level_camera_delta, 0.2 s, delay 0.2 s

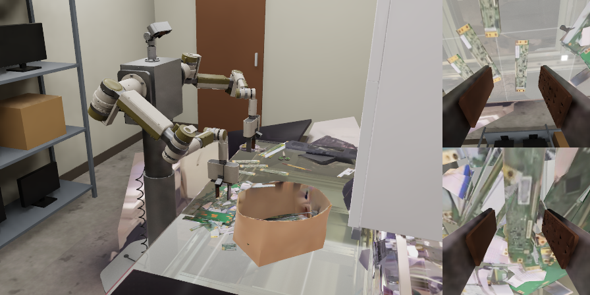R 9 874 1736, 1 100 -1, -89 1 46, 51. L 159 761 2080, -2 100 1, -42 0 -91, 50. Camera 906, 0 34 94, 100 0 0

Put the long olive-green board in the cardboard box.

R501504502500500500500 L500500500500500500501
